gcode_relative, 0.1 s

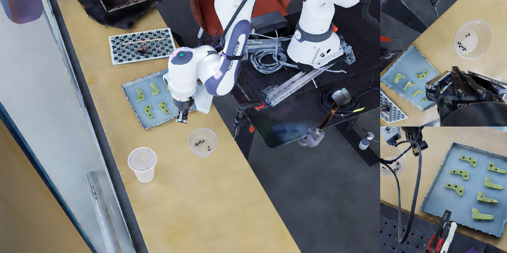R 548 76 87, -2 -1 -100, 57 82 -2, 5. Camera 849 869 1241, -22 -54 -82, -93 38 0

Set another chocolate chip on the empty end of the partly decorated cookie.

G91 G1 X11.5 Y-26.6 Z-0.7 A0.1 B-0.2 C0.0 S0.0
